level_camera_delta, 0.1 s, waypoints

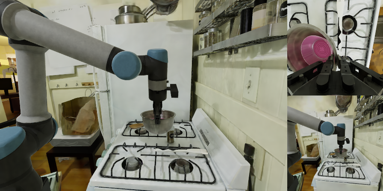R 53 241 595, 0 98 20, -12 20 -97, 9. Camera 429, -1 21 98, 100 4 0

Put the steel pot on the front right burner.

R420540440496500498491
